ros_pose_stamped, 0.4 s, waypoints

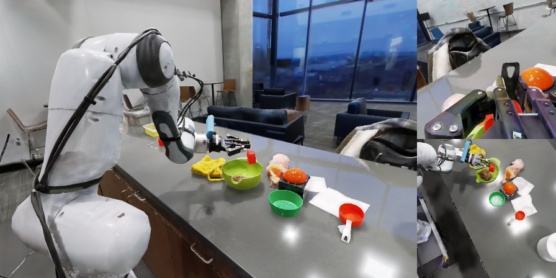R 643 115 206, 71 -70 -10, -69 -67 -26, 20. Camera -22 -364 526, 64 69 -33, 72 -70 -7
pose: {position: {x: 0.6430, y: 0.1147, z: 0.2057}, orientation: {x: 0.642, y: -0.368, z: 0.651, w: 0.169}}
gripper: {position: 0.0200}

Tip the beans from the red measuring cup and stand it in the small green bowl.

pose: {position: {x: 0.6098, y: 0.1399, z: 0.1849}, orientation: {x: 0.549, y: -0.264, z: 0.776, w: 0.167}}
gripper: {position: 0.0000}
